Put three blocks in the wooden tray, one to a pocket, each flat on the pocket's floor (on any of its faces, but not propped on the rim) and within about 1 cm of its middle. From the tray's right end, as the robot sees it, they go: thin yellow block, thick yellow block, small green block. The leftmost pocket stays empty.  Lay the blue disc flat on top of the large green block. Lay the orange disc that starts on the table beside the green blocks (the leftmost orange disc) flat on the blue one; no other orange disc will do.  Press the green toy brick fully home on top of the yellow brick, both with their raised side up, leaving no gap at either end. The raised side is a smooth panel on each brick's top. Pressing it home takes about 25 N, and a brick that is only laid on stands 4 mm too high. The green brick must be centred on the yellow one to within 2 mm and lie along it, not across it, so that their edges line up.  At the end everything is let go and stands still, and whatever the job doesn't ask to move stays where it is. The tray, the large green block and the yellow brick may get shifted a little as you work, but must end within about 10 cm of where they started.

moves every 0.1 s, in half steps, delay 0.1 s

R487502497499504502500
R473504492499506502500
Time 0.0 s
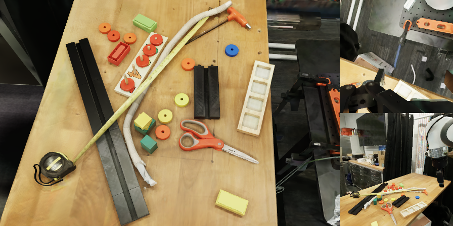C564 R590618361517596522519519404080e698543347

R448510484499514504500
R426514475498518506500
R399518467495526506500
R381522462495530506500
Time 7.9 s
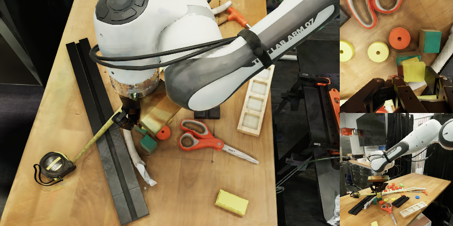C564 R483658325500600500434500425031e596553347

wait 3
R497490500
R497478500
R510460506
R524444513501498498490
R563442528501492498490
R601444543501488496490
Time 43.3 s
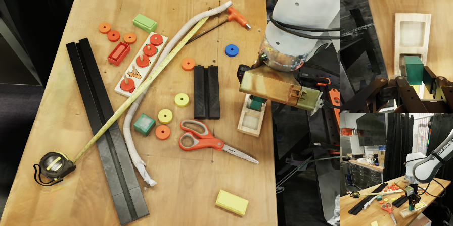C564 R552660339500600500406500533023e651529349

R499518502
R500514500
R500508500
R499506502
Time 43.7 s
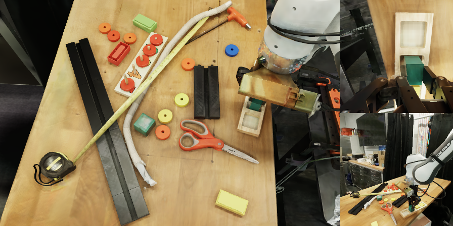C564 R552662339500600500406500533023e649529349

R499504502
R499504502
R499504502
hold
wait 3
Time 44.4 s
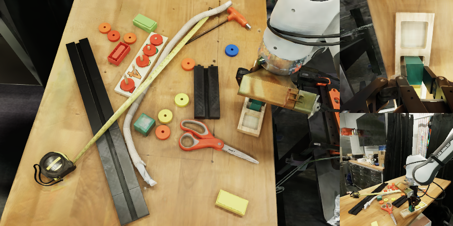C564 R552663340500600500406500533023e648529349

hold
R497498500500500500514
R497498500500500500514
R497498500500500500514
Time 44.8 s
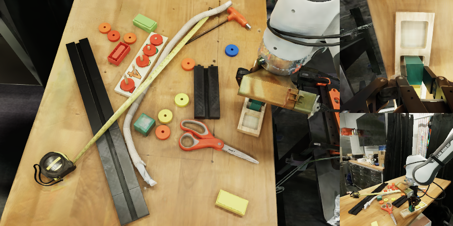C564 R552663340500600500406500533029e648529349

R498496499500500500508
R498484499
R498472499
R499454510500494500500
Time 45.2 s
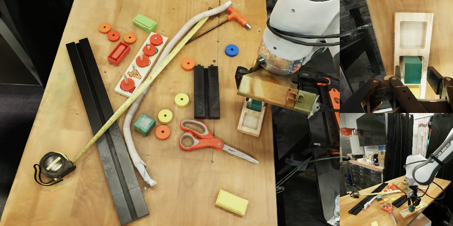C564 R551662340499600500406499533037e649529349

R503438521501486498500
R504436544500460497519
R504442562501438496519
R502456576501422496516
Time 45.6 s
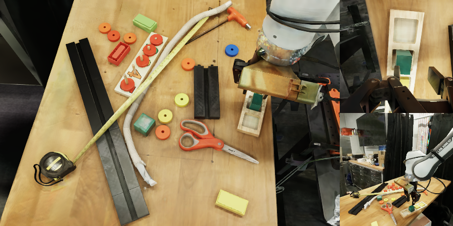C564 R549655344498600501402498519049e652529349

R501470581500416494508
R501480581500412494500
R500486579500410494500
R498490578500410494500
